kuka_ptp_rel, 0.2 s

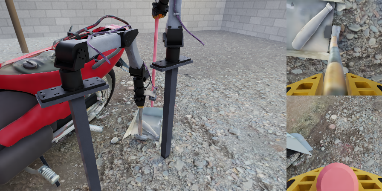R joints -38 92 68 -19 -13 -11, 379 -475 779, 70 -26 -67, -35 -94 -1, 23. L joints -64 180 117 -21 4 71, 197 -199 294, -3 -12 -99, -70 71 -7, 22. Camera -531 367 853, 69 -55 -47, -62 -78 0

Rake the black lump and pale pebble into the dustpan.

R: GRIP(0.0)
L: PTP_REL {A1 -0.13, A2 0.16, A3 0.33, A4 0.45, A5 -0.27, A6 0.31}
L: GRIP(0.0)
